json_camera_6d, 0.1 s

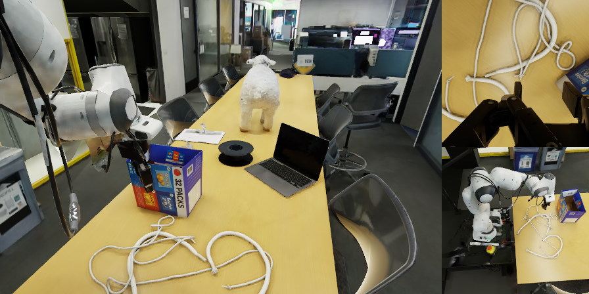R -218 109 758, 11 84 53, -51 -41 76, 50. Camera 706, -1 -90 -44
{"arm": {"position": [-0.218, 0.109, 0.758], "rotation": [-0.856, 0.348, -0.383, -0.507, -0.411, 0.758], "gripper": 0.050}}

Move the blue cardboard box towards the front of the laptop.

{"arm": {"position": [-0.222, 0.088, 0.798], "rotation": [-0.925, 0.297, -0.238, -0.356, -0.453, 0.817], "gripper": 0.050}}
